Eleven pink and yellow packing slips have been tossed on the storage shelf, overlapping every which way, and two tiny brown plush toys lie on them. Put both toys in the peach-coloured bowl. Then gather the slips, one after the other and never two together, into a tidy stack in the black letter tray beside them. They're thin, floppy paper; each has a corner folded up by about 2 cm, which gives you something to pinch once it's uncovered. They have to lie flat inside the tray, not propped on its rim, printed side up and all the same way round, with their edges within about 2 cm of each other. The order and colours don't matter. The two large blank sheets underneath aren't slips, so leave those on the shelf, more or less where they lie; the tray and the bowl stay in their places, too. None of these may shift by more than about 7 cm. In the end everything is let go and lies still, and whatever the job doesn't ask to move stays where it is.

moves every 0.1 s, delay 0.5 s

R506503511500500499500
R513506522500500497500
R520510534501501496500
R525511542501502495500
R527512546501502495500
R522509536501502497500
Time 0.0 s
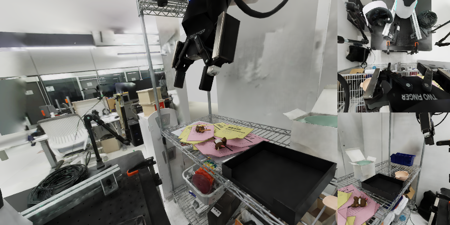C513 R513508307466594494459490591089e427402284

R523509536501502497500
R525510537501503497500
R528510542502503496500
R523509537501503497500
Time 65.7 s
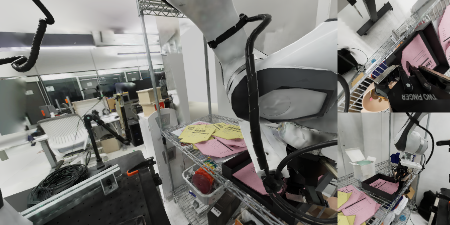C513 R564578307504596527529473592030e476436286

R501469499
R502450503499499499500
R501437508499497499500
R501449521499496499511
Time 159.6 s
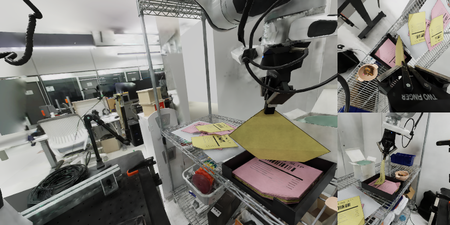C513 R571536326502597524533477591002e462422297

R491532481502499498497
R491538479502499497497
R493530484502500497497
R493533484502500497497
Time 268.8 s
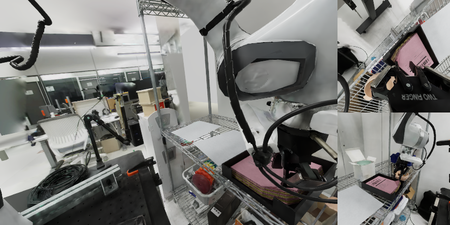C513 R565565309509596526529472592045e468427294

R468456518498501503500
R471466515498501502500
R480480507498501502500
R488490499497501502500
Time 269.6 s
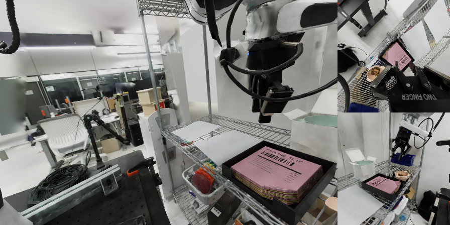C513 R556529320509596528528471591045e448410291

R501500497
hold
R502499500
R503499501
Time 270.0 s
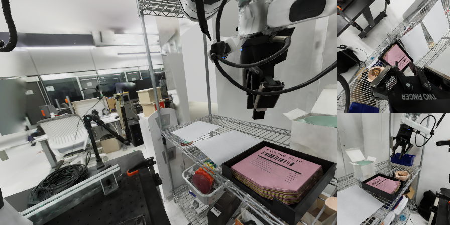C513 R555528319508596527529472591045e445409290

R503499501
R503499500
R502500500
R502501500
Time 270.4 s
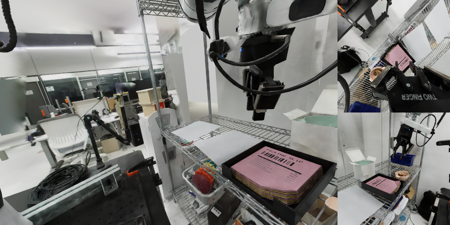C513 R554528318507597525530474592045e445409291

R501502500
R501502500
R501502500
R501502500
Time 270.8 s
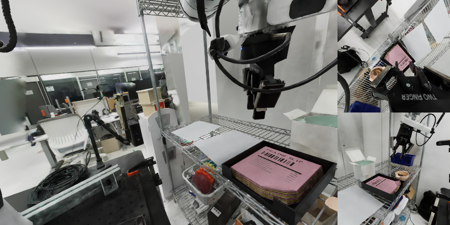C513 R555528318507596525530474592045e445409291

hold
hold
hold
hold
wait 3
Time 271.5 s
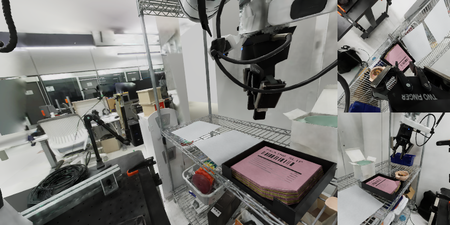C513 R555528318507597525530474592045e445409291

hold
hold
hold
hold
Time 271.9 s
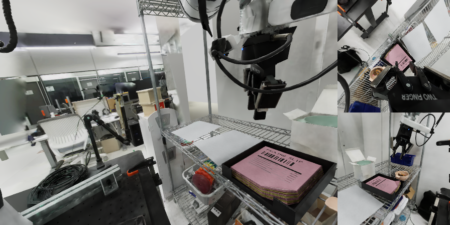C513 R555528318507597525530474592045e446409291

hold
hold
hold
hold
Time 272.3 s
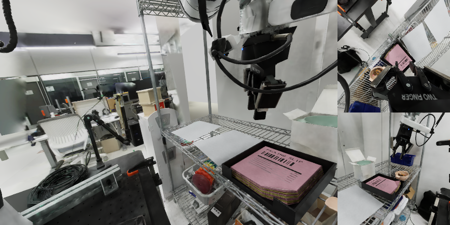C513 R555528318507597525530474592045e446409291

done
